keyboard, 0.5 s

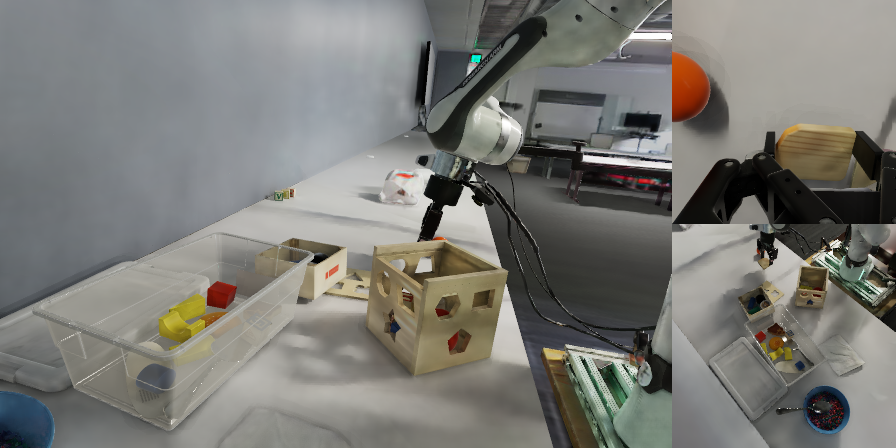R 213 308 885, -24 97 -4, -24 -10 -97, 68. Camera 357, 2 29 96, 100 -8 0

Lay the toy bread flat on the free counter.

> d1 f20 w1 x40
